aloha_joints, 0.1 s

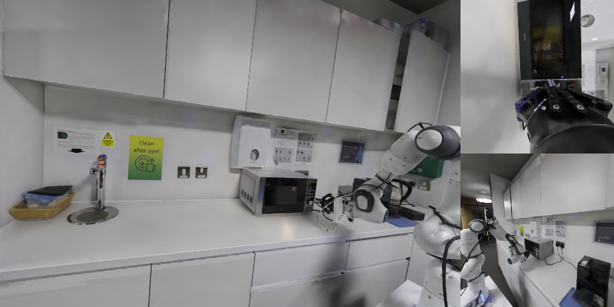R joints -28 -3 10 -152 150 125 -70, 573 -98 134, 99 11 -13, 13 -6 99, 1. Camera -119 958 480, 86 -50 -9, -49 -87 10
[-0.484, -0.052, 0.172, -2.651, 2.624, 2.176, -1.222, 0.01]

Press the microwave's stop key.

[-0.487, 0.103, 0.168, -2.527, 2.709, 2.111, -1.355, 0.00]
